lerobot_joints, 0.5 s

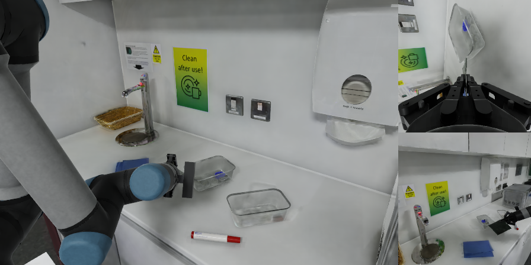R joints -225 -76 147 -173 -31 17, 497 -6 114, 68 54 -50, -43 -26 -86, 4. Camera 45 -556 573, 66 63 -41, 68 -73 -3
{"j1.pos": -224.9, "j2.pos": -75.5, "j3.pos": 146.7, "j4.pos": -172.7, "j5.pos": -30.6, "j6.pos": 17.1, "grip.pos": 5}

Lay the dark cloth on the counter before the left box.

{"j1.pos": -224.9, "j2.pos": -61.6, "j3.pos": 147.5, "j4.pos": -187.3, "j5.pos": -30.6, "j6.pos": 17.1, "grip.pos": 0}
